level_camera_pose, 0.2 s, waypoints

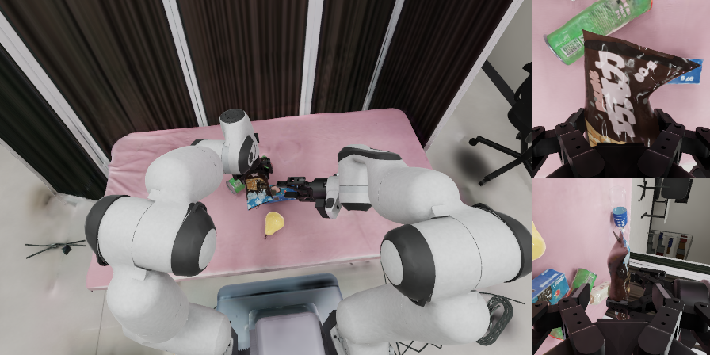R 35 903 557, -91 35 23, -37 -93 -4, 70. L -64 946 629, 14 99 1, 98 -14 12, 74. Camera 1135, -2 83 56, 100 3 0
R509726389409535523463407496070 L484737407514599501598486512074

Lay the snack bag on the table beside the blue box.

R504728390409534524464407496070 L484737407514599501598486511074
